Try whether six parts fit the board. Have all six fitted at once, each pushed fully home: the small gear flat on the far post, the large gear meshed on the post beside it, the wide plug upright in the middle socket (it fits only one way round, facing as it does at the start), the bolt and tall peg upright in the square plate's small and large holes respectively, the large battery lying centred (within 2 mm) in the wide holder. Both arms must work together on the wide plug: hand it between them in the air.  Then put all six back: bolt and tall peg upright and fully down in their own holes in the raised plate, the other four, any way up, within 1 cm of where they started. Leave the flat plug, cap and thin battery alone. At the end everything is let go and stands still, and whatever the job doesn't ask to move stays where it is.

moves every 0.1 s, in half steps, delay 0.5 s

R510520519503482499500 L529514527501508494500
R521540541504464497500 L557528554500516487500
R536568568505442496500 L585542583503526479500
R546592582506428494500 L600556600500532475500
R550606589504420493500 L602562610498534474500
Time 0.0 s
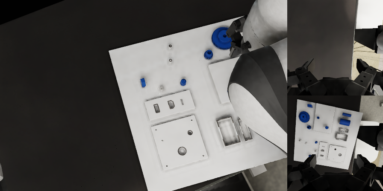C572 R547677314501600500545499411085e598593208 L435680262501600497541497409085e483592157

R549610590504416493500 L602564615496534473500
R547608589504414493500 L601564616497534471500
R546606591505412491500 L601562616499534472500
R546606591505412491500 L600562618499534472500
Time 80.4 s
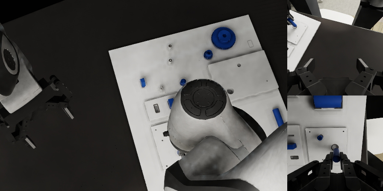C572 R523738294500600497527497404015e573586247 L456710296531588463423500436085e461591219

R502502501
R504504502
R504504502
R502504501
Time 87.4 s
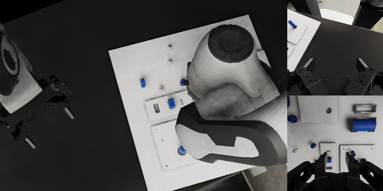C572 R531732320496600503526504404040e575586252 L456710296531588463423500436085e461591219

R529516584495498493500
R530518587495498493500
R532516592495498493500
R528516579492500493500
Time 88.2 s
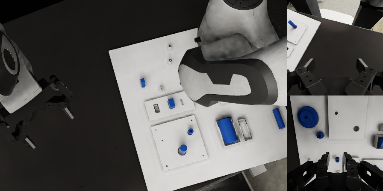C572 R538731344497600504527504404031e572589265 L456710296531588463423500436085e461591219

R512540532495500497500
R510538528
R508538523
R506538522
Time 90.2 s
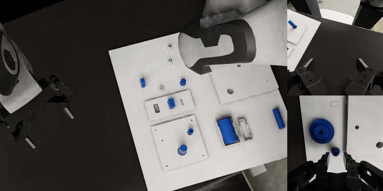C572 R542743356500600500527500404031e566597280 L456710296531588463423500436085e461591219

R502496496
R502496496
R502496496
R502496496
R502496496
R502496496
R502496496
R502498496
R503498495
R503500495
R503500495
R502500496
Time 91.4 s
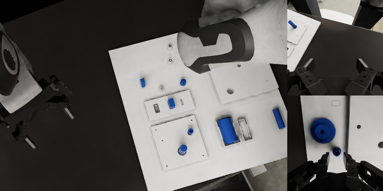C572 R542743357500600501528501404031e566597280 L456710296531588463423500436085e461591219

hold
hold
hold
hold
R500508500
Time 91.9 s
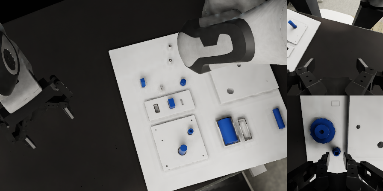C572 R542743356500600501528501404031e566597280 L456710296531588463423500436085e461591219

R500514500
R499518502
R500524504
R499528506
R498532508
R497530510
R497526510
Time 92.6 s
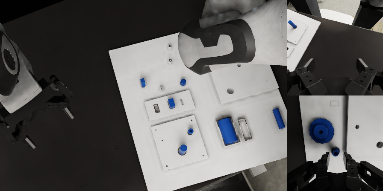C572 R542743356500600500528500404031e566597280 L456710296531588463423500436085e461591219

R494520511
R494516511
R494516511
R494516511
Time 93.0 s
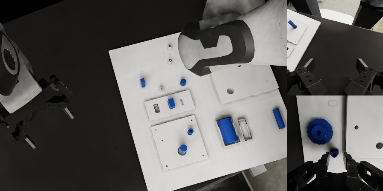C572 R543745355500600500527500404031e566597280 L456710296531588463423500436085e461591219

R494514511
R495512509
R495506509
R496502507
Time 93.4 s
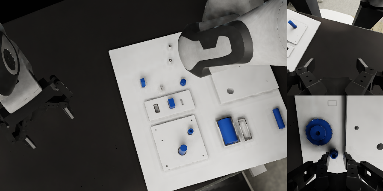C572 R543745355500600500527500404031e566598281 L456710296531588463423500436085e461591219

R497498505
R498498504
hold
hold
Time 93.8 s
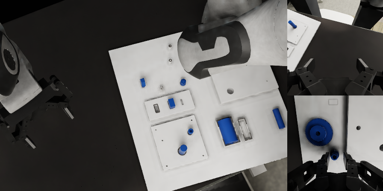C572 R543747356500600501528500404031e565599283 L456710296531588463423500436085e461591219

hold
hold
hold
hold
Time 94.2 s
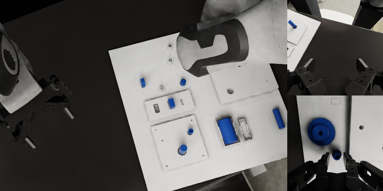C572 R542747357500600501528501404031e565599283 L456710296531588463423500436085e461591219

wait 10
R501498498500500500469
R501498498500500500469
R501498498500500500472
R500498500500500500481
R500498500500500500486
R500498500500500500486
R500498500500500500486
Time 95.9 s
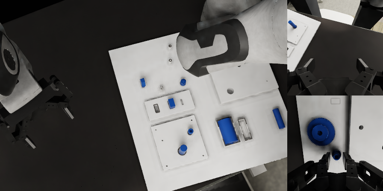C572 R542747356500600500528500404019e565599283 L456710296531588463423500436085e461591219

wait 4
R500488500
R500480500
R496454500
R492430502
R466428509504500502490
R440432513504500505490
R437452511504500505490
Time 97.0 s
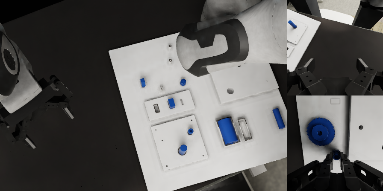C572 R542747356500600500528500404014e565598282 L456710296531588463423500436085e461591219

R427474508506502506490
R427492508506504506490
R432500511504504505490
R438504514504504505490
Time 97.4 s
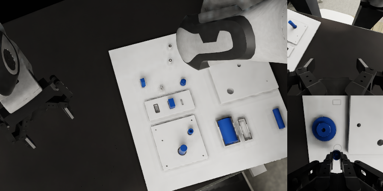C572 R540740357498600500528501404014e567596279 L456710296531588463423500436085e461591219

R447508517504504505490
R464512517504504505490
R471518516504506502490
R473520517504504502490
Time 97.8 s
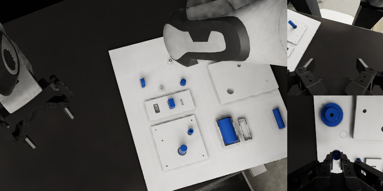C572 R529734358495600502529504404014e566595276 L456710296531588463423500436085e461591219

R473522517504504500490
R470524518506504501490
R468524517506504501490
R468524517505504503490
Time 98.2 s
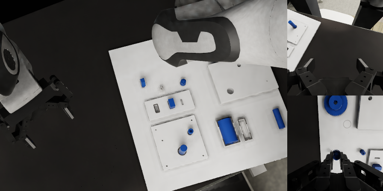C572 R524733358493600503529505404014e564595276 L456710296531588463423500436085e461591219

R474520515505506503490
R480516516506506501490
R485514515506504501490
R487512516504504500490
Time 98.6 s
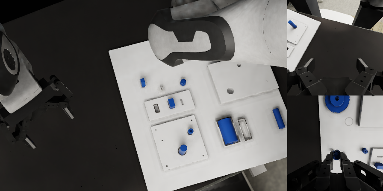C572 R522735359493600503529505405014e563596278 L456710296531588463423500436085e461591219

R488512514504504500490
R488512514504504500490
R490512510
R493510508
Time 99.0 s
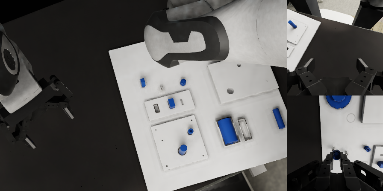C572 R520736359492600503529505404014e562597279 L456710296531588463423500436085e461591219

R497504505
R503500504
R504496502
R504496500
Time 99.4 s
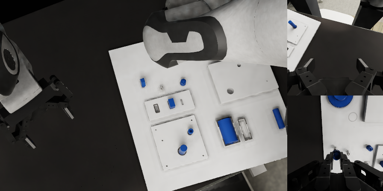C572 R519737360491600504528506404014e562598279 L456710296531588463423500436085e461591219

R503496499
R502498496
R500498496
R500498496
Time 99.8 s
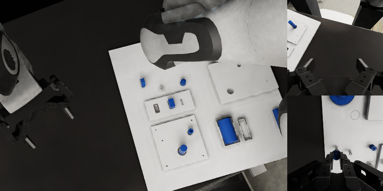C572 R518738361492600505527507404014e561599280 L456710296531588463423500436085e461591219

R502498496
R502498496
R502498496
R502498496
R502498496
R502498496
R502498496
R502498496
R502498496
R502498496
R501502498499500497490
R501508498497500494490
R500512500497500494490
R500514500495500493490
R501516503495500493490
R502516505495500493490
R501516507497502494490
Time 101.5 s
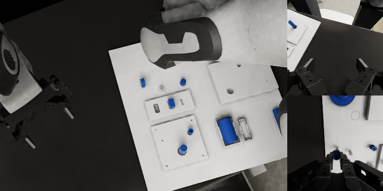C572 R518738361492600505527507404014e561599280 L456710296531588463423500436085e461591219

R500516509497502494490
R499516511497500494490
R499516511497500494490
R498516512496500495490
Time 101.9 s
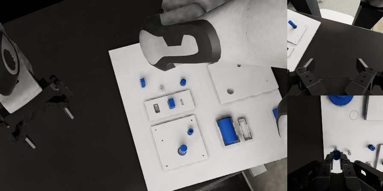C572 R518738360493600504528506404014e560599280 L456710296531588463423500436085e461591219

R496514511
R497512510
R498510508497500496490
R499508506
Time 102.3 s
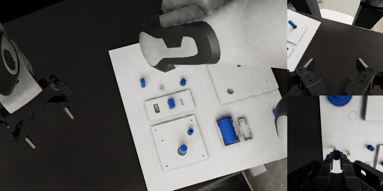C572 R518739360495600504528505404014e560599280 L456710296531588463423500436085e461591219

R497506505
R498506504
R498504504
R499504502499500497490
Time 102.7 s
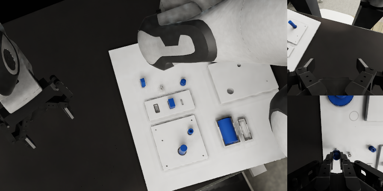C572 R518740360496600503528504404014e559600282 L456710296531588463423500436085e461591219

R499504502
R499504502
R497506501
R499506502499500497490
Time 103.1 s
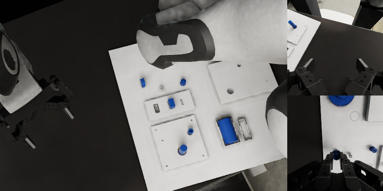C572 R518741361497600502528503404014e558601282 L456710296531588463423500436085e461591219

R499504502
R499504502
hold
R500504500498500499490
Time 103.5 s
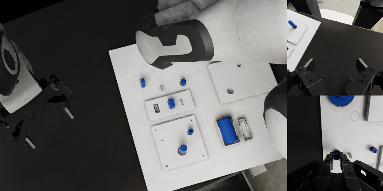C572 R518741361498600502528502404014e558601283 L456710296531588463423500436085e461591219

hold
R500504500499500497490
hold
R500504500
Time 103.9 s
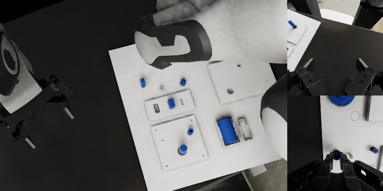C572 R518742361499600502528502404014e557602283 L456710296531588463423500436085e461591219

R500504500498500499490
R500504500
hold
R499504502
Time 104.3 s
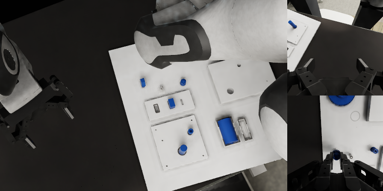C572 R518743361500600501528501404014e557602283 L456710296531588463423500436085e461591219

R499506502
R500508500
R500510500
R500510500
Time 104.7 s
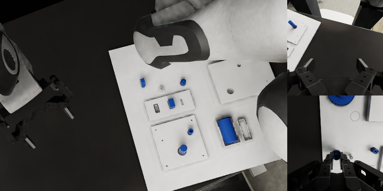C572 R518743361500600500528500404014e556602284 L456710296531588463423500436085e461591219

R499510502
R499512502
R499512502
R497512501
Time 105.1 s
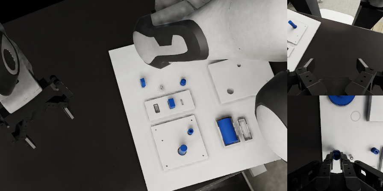C572 R518744361501600500528500404014e556603284 L456710296531588463423500436085e461591219

R497514501
R497514501
R499514502
R499514502
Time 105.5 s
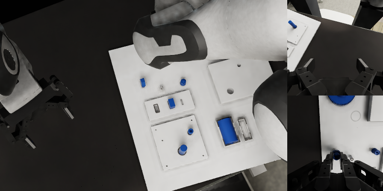C572 R518745361501600500528499404014e556603285 L456710296531588463423500436085e461591219

R499514502
R499512502
R499510502
R499508502
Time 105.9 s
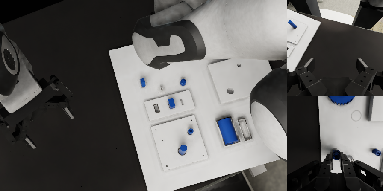C572 R518746361501600499528499404014e555604286 L456710296531588463423500436085e461591219

R499508502
R499508502
R498508499
R499508497
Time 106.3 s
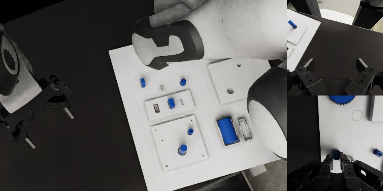C572 R518747361502600499528499404014e555605286 L456710296531588463423500436085e461591219

R499508497
R500502500
R500498500
R500498500501502503515
